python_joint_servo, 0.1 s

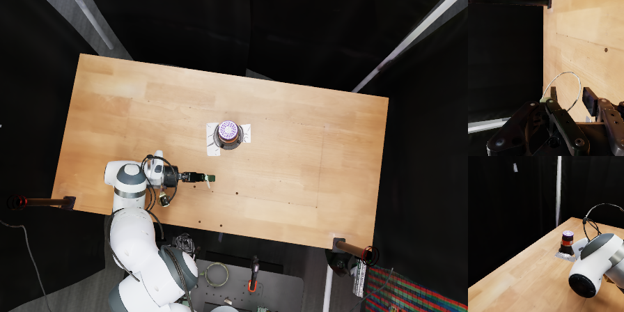R joints 48 41 -8 -104 -51 89 61, 489 139 128, 14 -95 -27, -1 27 -96, 41. Camera 423 47 1582, 11 2 -99, 18 -98 0
arm.servo_j([0.841, 0.724, -0.136, -1.824, -0.886, 1.552, 1.072])
arm.gripper.move(0.041)

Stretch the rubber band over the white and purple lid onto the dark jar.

arm.servo_j([0.775, 0.681, -0.058, -1.863, -0.926, 1.532, 0.422])
arm.gripper.move(0.040)
